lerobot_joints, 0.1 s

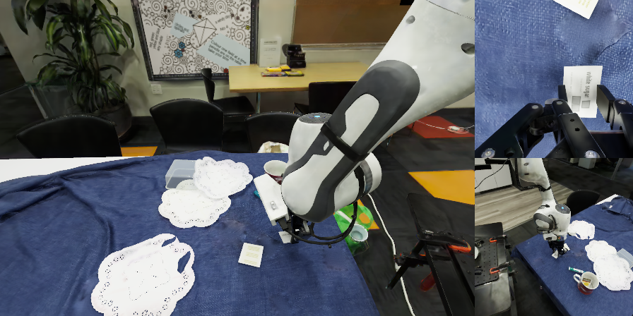R joints 15 40 -17 -128 43 164 108, 502 -77 55, 2 1 -100, 51 -86 1, 37. Camera 502 352 579, 28 -78 -56, -94 -33 -2
{"j1.pos": 14.8, "j2.pos": 40.3, "j3.pos": -17.3, "j4.pos": -128.4, "j5.pos": 43.2, "j6.pos": 163.6, "j7.pos": 107.6, "grip.pos": 42}

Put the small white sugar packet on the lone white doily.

{"j1.pos": 17.8, "j2.pos": 43.3, "j3.pos": -18.6, "j4.pos": -123.5, "j5.pos": 40.9, "j6.pos": 161.7, "j7.pos": 110.8, "grip.pos": 11}
